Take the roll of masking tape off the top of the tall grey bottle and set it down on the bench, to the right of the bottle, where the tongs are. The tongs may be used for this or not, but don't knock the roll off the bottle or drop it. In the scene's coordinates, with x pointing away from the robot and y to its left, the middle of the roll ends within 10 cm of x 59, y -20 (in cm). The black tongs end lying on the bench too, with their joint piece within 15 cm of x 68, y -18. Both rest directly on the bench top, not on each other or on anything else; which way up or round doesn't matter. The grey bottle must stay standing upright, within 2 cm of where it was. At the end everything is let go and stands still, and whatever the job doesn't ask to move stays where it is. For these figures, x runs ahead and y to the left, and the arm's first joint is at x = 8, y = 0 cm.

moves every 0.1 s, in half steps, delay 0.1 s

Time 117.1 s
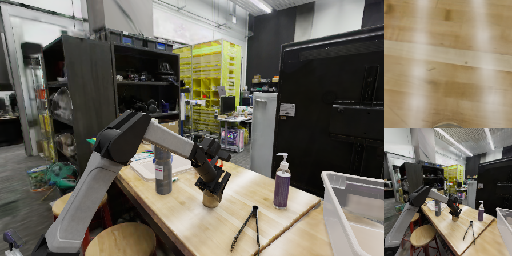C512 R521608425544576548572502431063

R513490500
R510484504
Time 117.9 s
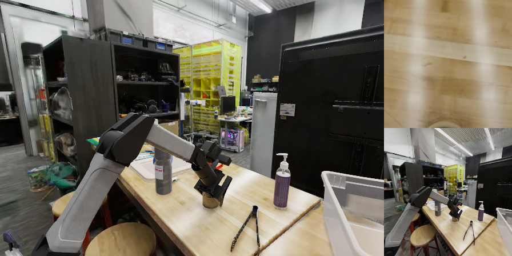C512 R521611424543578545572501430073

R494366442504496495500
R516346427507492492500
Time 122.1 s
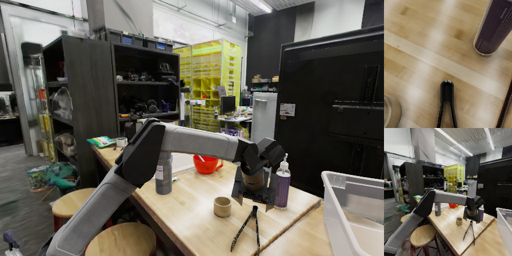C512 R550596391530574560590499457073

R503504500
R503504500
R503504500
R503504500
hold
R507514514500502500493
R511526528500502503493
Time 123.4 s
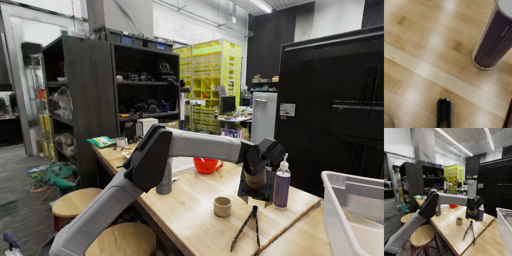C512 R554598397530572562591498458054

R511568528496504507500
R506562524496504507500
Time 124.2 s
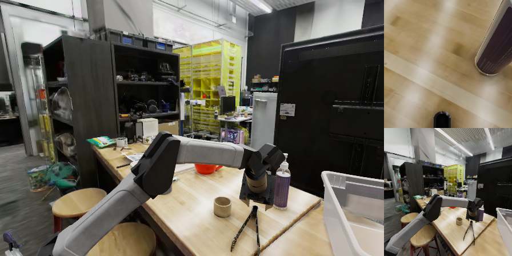C512 R556602401531572562590498457053

R498556514496504507500
R497556513496504507500
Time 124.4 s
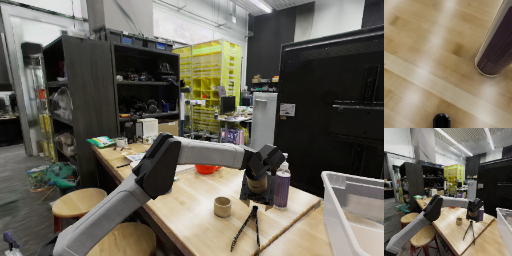C512 R557603402531572562590498457053

R495556512496502507500
R495558512496502507500
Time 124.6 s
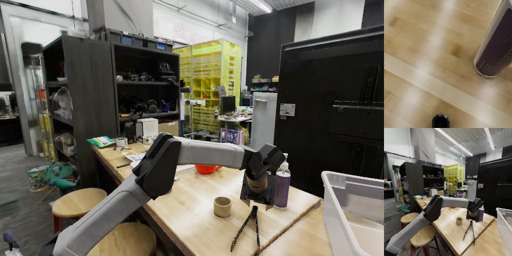C512 R557603402531572562590498457053

R492554509495502509500
R493542505496502507500
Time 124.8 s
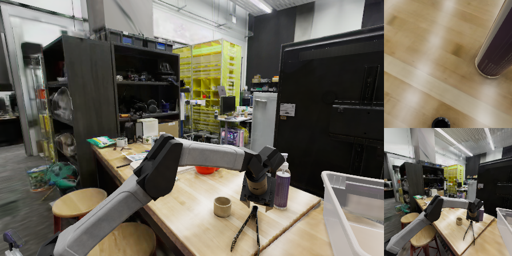C512 R557605403531572562590498457053

R494520500
hold
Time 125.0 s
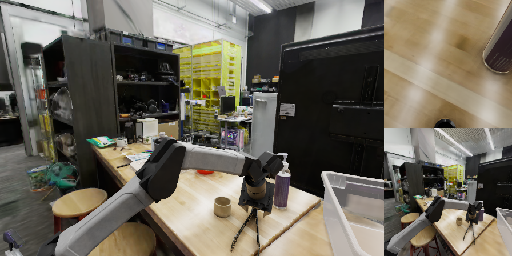C512 R556611404529575560590501456053

R503492497
R500494497
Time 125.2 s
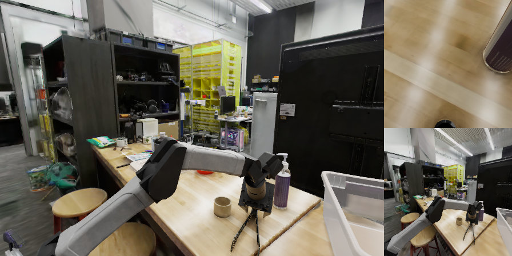C512 R556611404529575560590501456053

R500494497
R498494496
R498494496
R500494497
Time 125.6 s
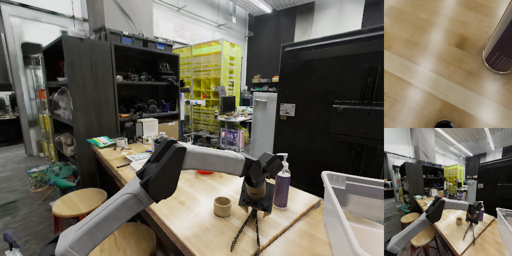C512 R556611404529574560590500456053

R500492497
R500492500
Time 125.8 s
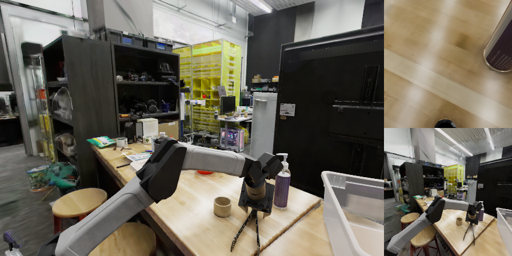C512 R556611404529575560590501456053

R500492500
R499492502
R500492500
R500492500
R500492500
R500492500
R500492500
R500492500
R500492500501500498492
R500494500501500498492
R500494500501500498483
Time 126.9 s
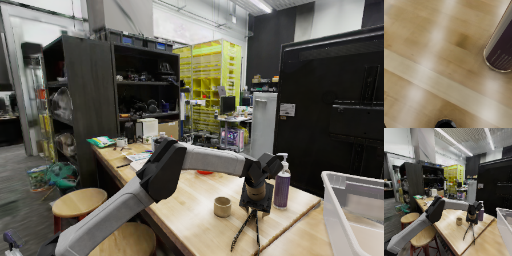C512 R556611404529575560590501456045

R500492503501498498483
R503494503501500498483
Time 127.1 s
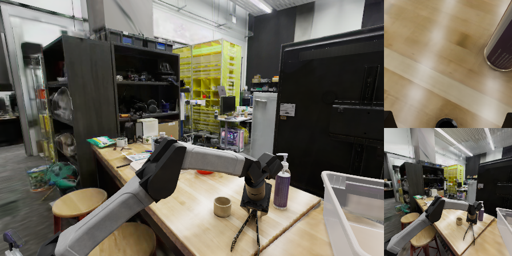C512 R555611404529575560590501456030

R503494503501500498485
R502494501501500498492
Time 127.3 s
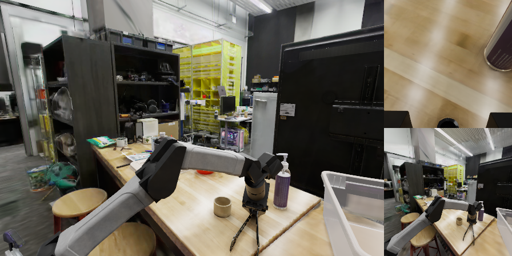C512 R555611404529575560590501456023

R502494501501500498486
R503494503501500498492
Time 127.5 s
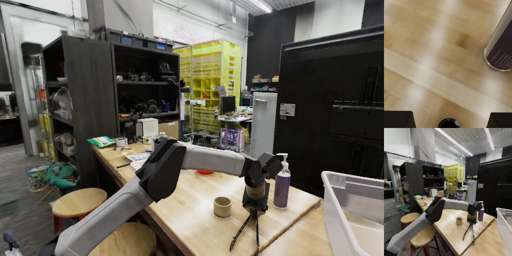C512 R555611404529575560590501456021

R502496501501500498492
R502498501500500500492
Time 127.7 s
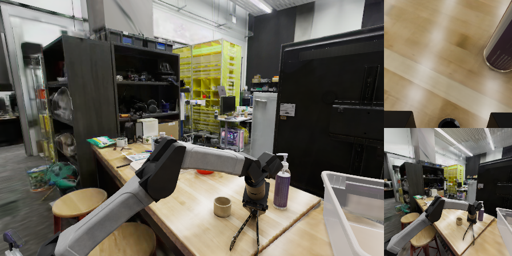C512 R556611404529575560590501456021

hold
hold
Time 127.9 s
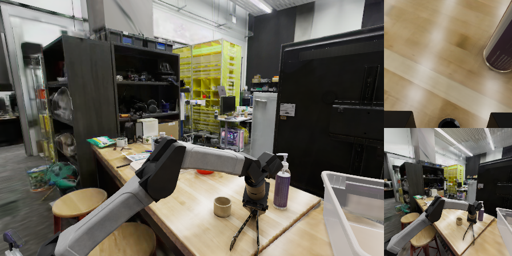C512 R556611404529575560590501456021

hold
R502484501
R502470501
R489460509500512500490
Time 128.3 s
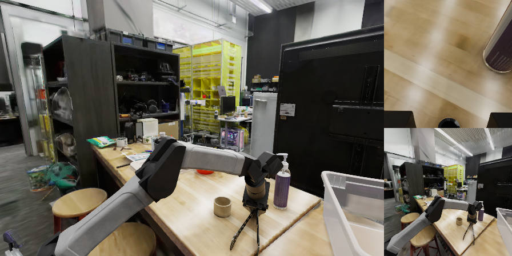C512 R556610404529574560590500456021

R474462515499522504490
R470494511498526506490
